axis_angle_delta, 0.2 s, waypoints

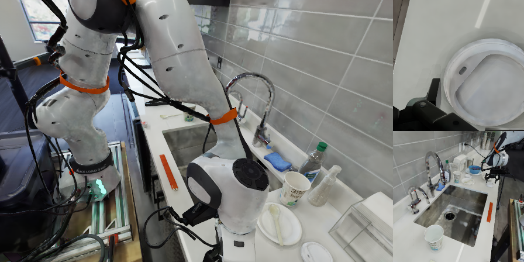R 316 -411 30, -3 0 -100, 94 33 -2, 88. Camera 126 -602 628, 33 76 -56, 93 -36 6

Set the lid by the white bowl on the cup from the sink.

position: 0.5 -0.7 -1.3; rotation: -0.11 -0.96 0.27 1.4; gripper: 8.8
